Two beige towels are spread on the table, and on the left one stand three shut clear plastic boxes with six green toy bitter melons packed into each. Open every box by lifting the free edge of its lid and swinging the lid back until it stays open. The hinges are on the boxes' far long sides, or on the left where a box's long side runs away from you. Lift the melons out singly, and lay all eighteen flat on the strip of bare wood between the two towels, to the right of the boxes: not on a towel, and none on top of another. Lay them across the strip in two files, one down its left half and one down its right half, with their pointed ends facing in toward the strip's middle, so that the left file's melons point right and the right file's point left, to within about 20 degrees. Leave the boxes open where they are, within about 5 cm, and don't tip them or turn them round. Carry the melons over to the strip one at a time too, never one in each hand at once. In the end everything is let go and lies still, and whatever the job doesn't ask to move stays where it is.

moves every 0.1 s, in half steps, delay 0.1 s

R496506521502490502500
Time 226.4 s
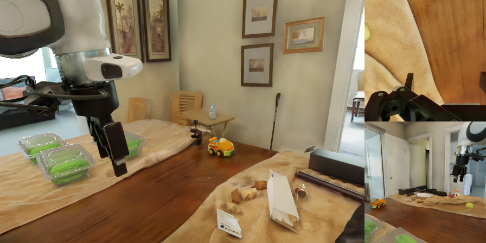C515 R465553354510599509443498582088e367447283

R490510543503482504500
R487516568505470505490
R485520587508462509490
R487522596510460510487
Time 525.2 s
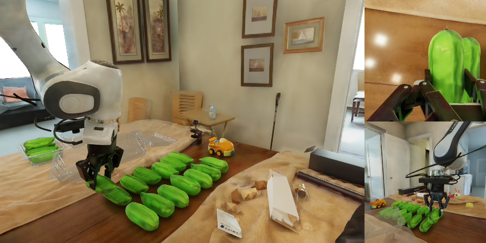C515 R438590401481597512559501581046e400446323

R503542493499510496490
R500536498501506496490
R498528502
R499524504
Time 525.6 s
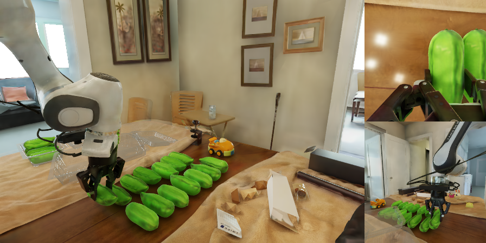C515 R438597400482598512562502578046e402448328

R501520504
R501518504
R503518504
R503518504
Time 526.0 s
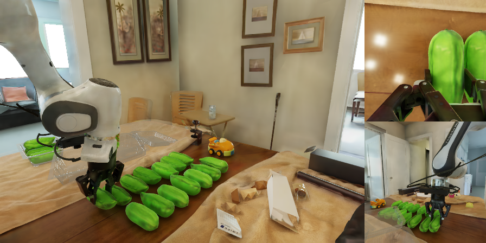C515 R437600400482598512562502578046e403449331

R503520505
R505514505
R507510505
R507504503
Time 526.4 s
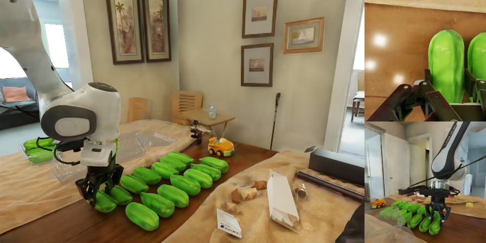C515 R437603400482598512562502578046e404450333

R507500503501500496514
R507500503503500495509
R507500503503500495509
R506500501
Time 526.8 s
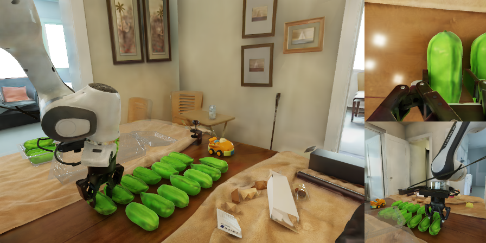C515 R437603401483598512562501578054e404451334

hold
R501502496
R499502494
R499500494
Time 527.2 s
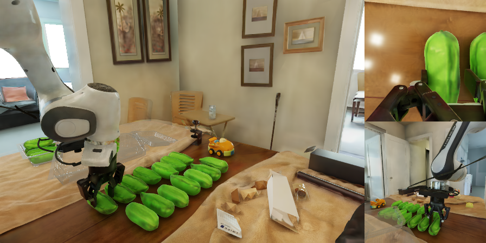C515 R438603401484598513562500578055e404451334

R499500494
R499498496
hold
hold
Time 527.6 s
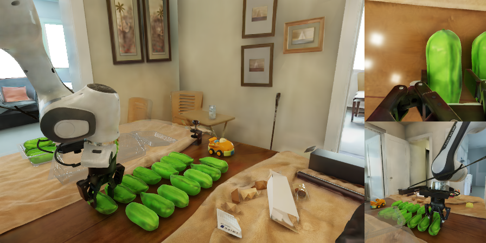C515 R438604401484598513562500578055e404450333

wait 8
R503476495
R505454493
R495418503500494500500
R484390511498490500500
R461402528498484500500
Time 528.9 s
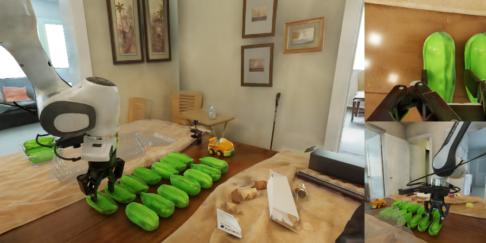C515 R438598402484598514560498580055e402449329

R443426542498482498500
R433456552498480498500
R428482559495478497505
R429494565495476497505
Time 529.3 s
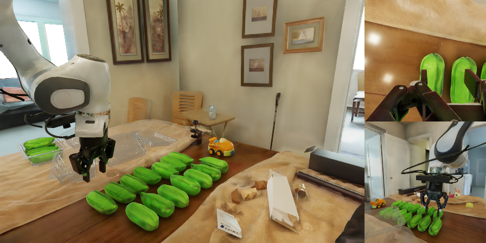C515 R430585408484597515551495586056e397445321

R434498568493476497500
R437500574493476497500
R440504575493478497500
R440508577493478497500
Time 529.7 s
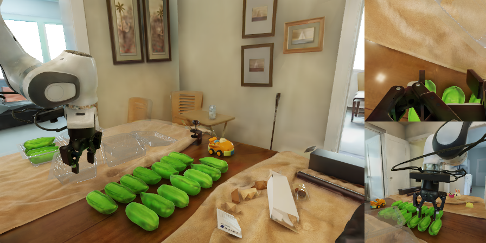C515 R419583417483598514538493592060e395445323

R440510577493478497500
R438510580493476497500
R438510580495476497500
R439510582495476497506
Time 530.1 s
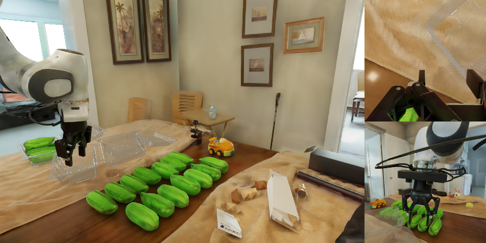C515 R409581427483598513526491596060e394447328

R438510580495476497506
R438510580493476495500
R438510580493474495500
R437512582495474495500
